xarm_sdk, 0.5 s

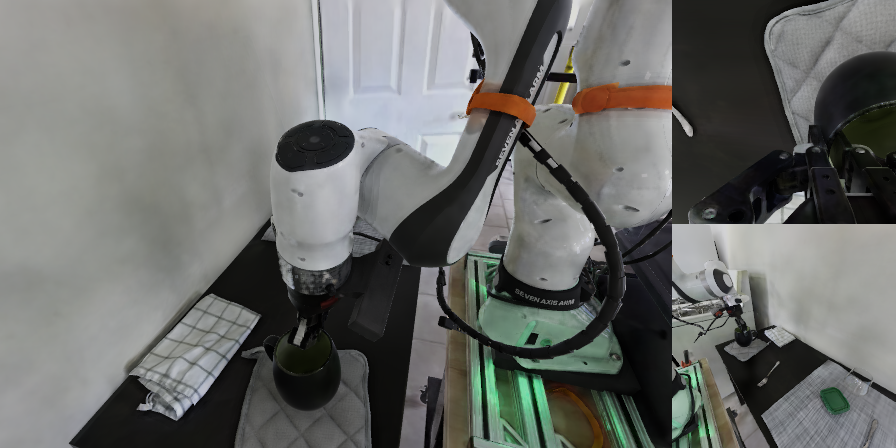R 332 182 131, 15 -18 -97, 7 98 -18, 7. Camera 176 502 556, 28 -80 -54, -95 -30 -4
arm.set_servo_cartesian([332.0, 182.1, 131.4, -169.8, 9.0, 177.4])
arm.set_gripper_position(75)

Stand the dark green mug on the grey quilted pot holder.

arm.set_servo_cartesian([341.9, 191.8, 118.5, -170.2, 10.0, 178.9])
arm.set_gripper_position(0)
